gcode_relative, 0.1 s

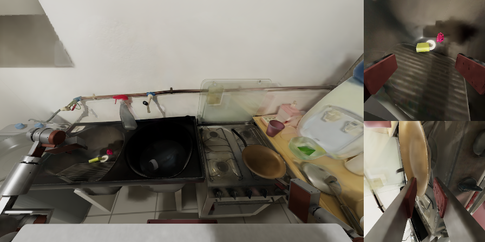R 329 -502 87, 85 11 -52, -51 -7 -86, 23. L 535 670 87, 38 14 -91, 35 -94 0, 83. Base. Camera 60 -1 753, 75 0 -66, 0 -100 0

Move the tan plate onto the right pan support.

T1 G91 G1 X-0.3 Y0.2 Z3.7 A0.3 B-1.2 C0.7 S24.3
T2 G91 G1 X0.0 Y0.0 Z0.0 A0.0 B0.0 C0.0 S83.8
M100 (base) 0.0 0.0 -0.1
